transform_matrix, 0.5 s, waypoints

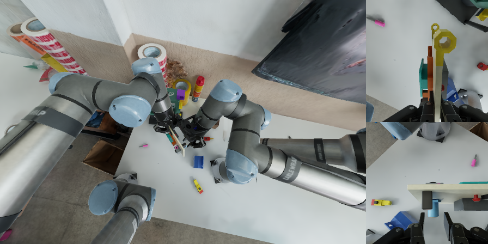R 167 -69 242, -25 32 -91, 91 39 -11, 33. L 226 0 251, -34 -17 -92, 40 -92 2, 8. Camera 69 6 762, 37 -13 -92, -15 -99 7
right matrix: -0.325 0.912 -0.250 0.167 0.861 0.394 0.320 -0.069 0.391 -0.111 -0.914 0.242; gripper: 0.033
left matrix: 0.849 0.401 -0.344 0.226 0.365 -0.916 -0.167 0.000 -0.382 0.016 -0.924 0.251; gripper: 0.008

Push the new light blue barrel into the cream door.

right matrix: 0.144 0.973 -0.182 0.181 0.803 -0.007 0.596 -0.158 0.579 -0.232 -0.782 0.313
left gripper: 0.000
